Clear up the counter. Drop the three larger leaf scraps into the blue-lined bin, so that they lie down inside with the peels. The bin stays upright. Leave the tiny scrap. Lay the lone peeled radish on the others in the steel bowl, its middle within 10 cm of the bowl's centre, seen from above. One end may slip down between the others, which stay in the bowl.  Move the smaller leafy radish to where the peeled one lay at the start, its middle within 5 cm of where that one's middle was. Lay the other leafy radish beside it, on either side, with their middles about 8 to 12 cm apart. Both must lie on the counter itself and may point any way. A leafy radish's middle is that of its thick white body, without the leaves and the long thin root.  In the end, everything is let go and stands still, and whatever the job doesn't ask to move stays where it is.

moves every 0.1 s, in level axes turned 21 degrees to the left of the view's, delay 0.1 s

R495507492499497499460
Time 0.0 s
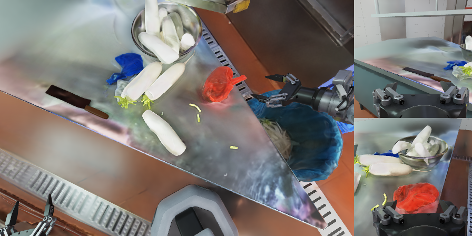C560 R602620338461558572588500547090e636577195 L409617317515527595599498485090e415627162

R490514484497494498460
R486520478496491497460
R484522477496490497472e500481496
R485523476496491497483e500479496
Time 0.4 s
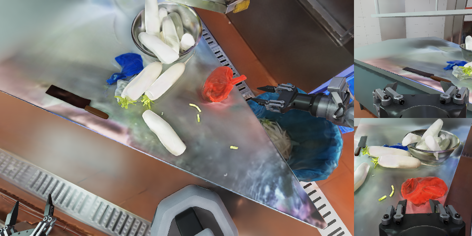C560 R597626331456562565582499557039e636574194 L409617317515527595599498485090e415627162

R485523475495491496493
R484522475496491496500
R484521476496491497500
R484523475496491497500
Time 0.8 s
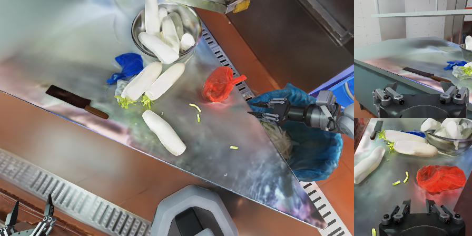C560 R591635321451568555574499567033e636569193 L409617317515527595599498485090e415627162

R484522476496491496500
R483522475496490496500
R483522475496490497500
R482523475496491497500
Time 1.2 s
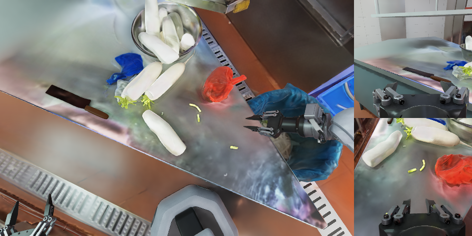C560 R585644312449574544564498577033e636566193 L409617317515527595599498485090e415627162

R482522475496491496500
R488513485497495498500
R490511487498496499500e500507499
R490513485498495498500e500508499
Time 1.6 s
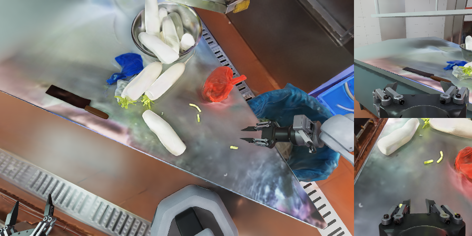C560 R580651305448577537557499582033e636565194 L409617317515527595599498485090e415627162

R491509488498496499500
R493508491499496499500
R494509491499496498500
R493509491498497499500
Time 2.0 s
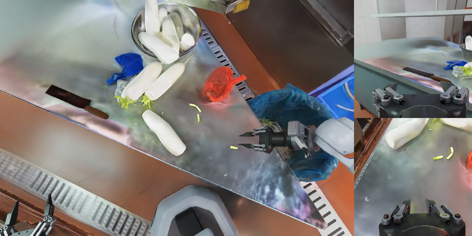C560 R578654301448579532552499585033e636567194 L409617317515527595599498485090e415627162

R494507493499498499500
R496507494499498499500e500506499
R496506494e500507499
R497503497500499500500
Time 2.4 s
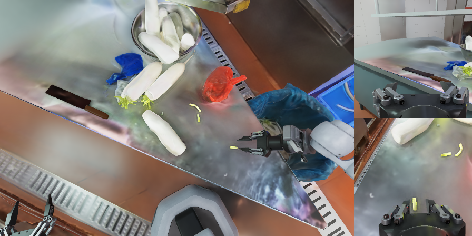C560 R576657298448580530550500587033e636567194 L409617317515527595599498485090e415627162

R498504497
R498506497500499499500
R499506497
R499503498
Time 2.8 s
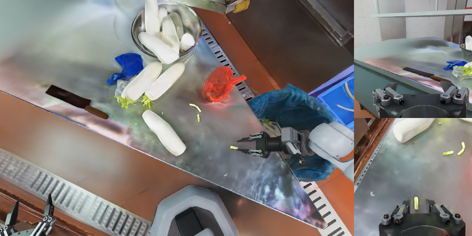C560 R575659298449581529549500587033e636568194 L409617317515527595599498485090e415627162

hold
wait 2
R498503500
R497506500
R498506500
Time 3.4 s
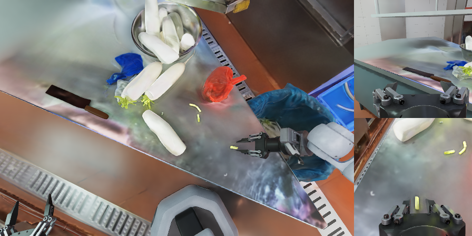C560 R575660298449581529549499587033e637568195 L409617317515527595599498485090e415627162

R498506500
R499506500
R499506500
R500506500
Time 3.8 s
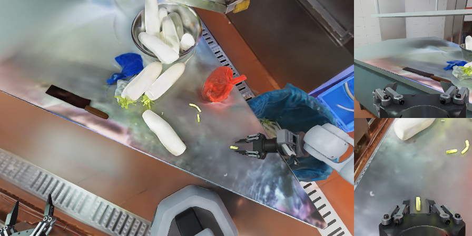C560 R574662298449581529549500587033e637568196 L409617317515527595599498485090e415627162

R500507500
R501506500
R501506500
R501507500
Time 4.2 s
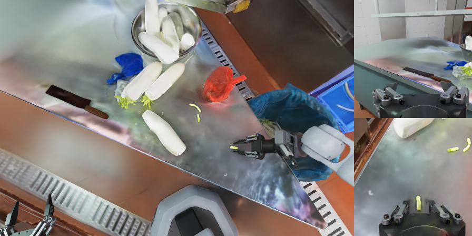C560 R574664298448581529549500587033e638568198 L409617317515527595599498485090e415627162

R501506499
R501506500e500505501
R501507500e501505502
R500500500
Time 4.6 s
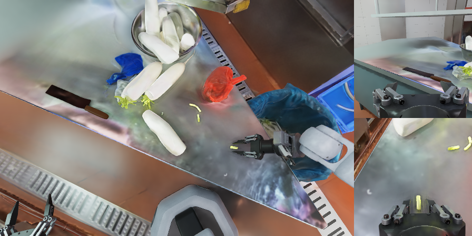C560 R573666298448580530549499587032e638568198 L409617317515527595599498485090e415627162

R500500500500500500500
hold
hold
R501500500500500500467
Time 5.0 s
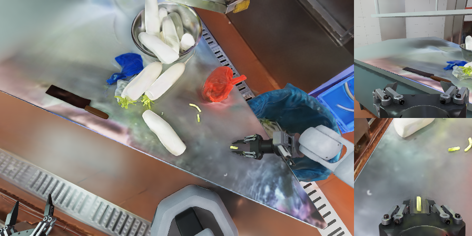C560 R573666298448580530548499588032e638569198 L409617317515527595599498485090e415627162

R501500500500500500467
R501499500500500500479
R501499501500500500493
R501499501500500500494
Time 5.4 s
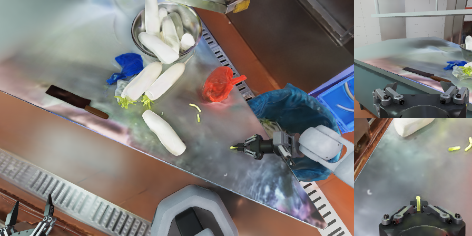C560 R573666298448580529548499588007e638569198 L409617317515527595599498485090e415627162

R500499501500500500494
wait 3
R506488498501501499494
R512477497502502498494
R521477498503503498494
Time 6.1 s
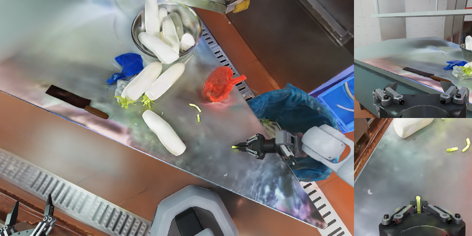C560 R576661298449580531550497587007e636569194 L409617317515527595599498485090e415627162

R527481498502502498494
R534489500501503498494
R537496502501504499494
R537501501499504499494
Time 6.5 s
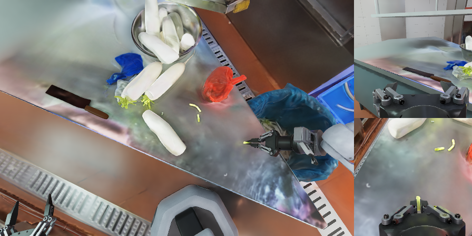C560 R587656298452580535553495585007e633568187 L409617317515527595599498485090e415627162

R538503501499504499494
R537502501500503499494
R538502499499503499494
R538499498499503499494
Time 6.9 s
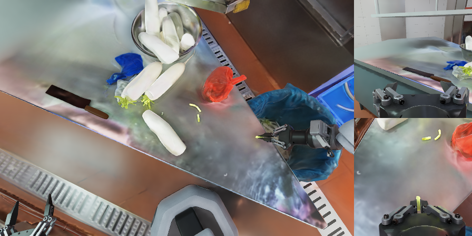C560 R601656298454581536556495583007e632568186 L409617317515527595599498485090e415627162

R538498497499503499494
R537497495500503498494
R537497494
R534507494500502499494
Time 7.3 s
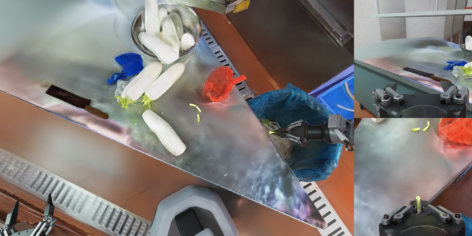C560 R615654297456582537558495581007e632568185 L409617317515527595599498485090e415627162

R533516495499503498494
R528524494499504498494e501506503
R524527496500504499494e502507503
R521529496500503499494
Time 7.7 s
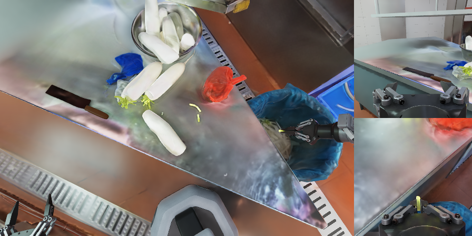C560 R627662295459583539562493578007e633569186 L409617317515527595599498485090e415627162

R521530496500503498494
R520530496500503499494
R519531496500503499494
R518531497500503499494
